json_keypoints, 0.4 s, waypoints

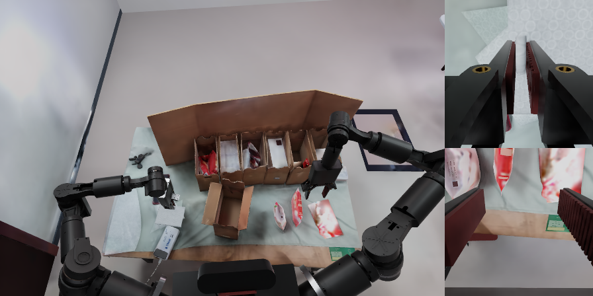R 314 -366 268, -11 -4 -99, 0 -100 4, 63. L 397 264 47, 0 0 -100, -98 19 0, 8. Camera -102 14 1300, 55 -1 -84, -6 -100 -3
{"right": {"points": [326.9, -360.8, 387.3, 314.2, -324.1, 266.4, 314.3, -407.2, 269.8]}, "left": {"points": [397.1, 263.7, 167.3, 383.0, 266.8, 47.3, 410.7, 261.4, 47.2]}}

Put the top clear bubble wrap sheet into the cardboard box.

{"right": {"points": [326.8, -360.8, 387.2, 314.1, -323.7, 266.3, 314.2, -407.5, 269.7]}, "left": {"points": [390.0, 264.7, 182.4, 379.9, 267.0, 62.4, 399.5, 263.1, 62.3]}}
